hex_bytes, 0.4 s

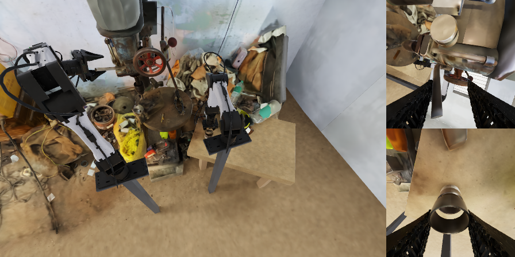R 121 1146 725, 0 100 0, 99 0 17, 60. L -381 511 647, 73 32 61, 19 -94 27, 62. Camera 1240, 0 84 54, 100 0 0

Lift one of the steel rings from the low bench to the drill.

78876C59385486C802CA57BC80C6F080C8AD85E335
